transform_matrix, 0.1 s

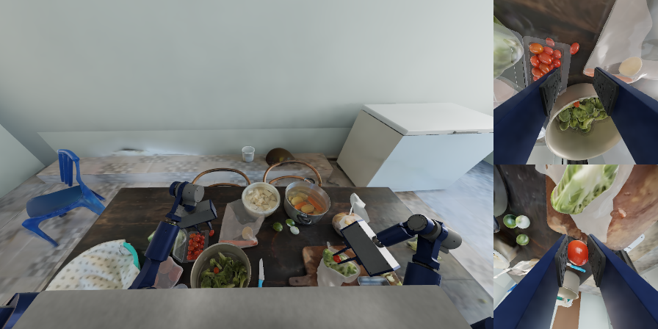R 352 -372 168, 5 34 -94, -95 -28 -16, 22. L 489 184 155, 8 -12 -99, 24 -96 14, 42. Base. Camera 115 -2 858, 76 -1 -65, -1 -100 0
right matrix: 0.315 -0.947 0.054 0.352 -0.898 -0.279 0.340 -0.372 -0.307 -0.156 -0.939 0.168; gripper: 0.022
left matrix: 0.967 0.241 0.081 0.489 0.250 -0.960 -0.123 0.184 0.048 0.139 -0.989 0.155; gripper: 0.042
base: 0.000 0.000 0.000

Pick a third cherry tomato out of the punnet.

right matrix: 0.223 -0.974 0.047 0.321 -0.949 -0.206 0.237 -0.421 -0.221 -0.097 -0.970 0.160; gripper: 0.020
left matrix: 0.937 0.348 -0.036 0.478 0.350 -0.929 0.118 0.215 0.008 -0.123 -0.992 0.135; gripper: 0.036
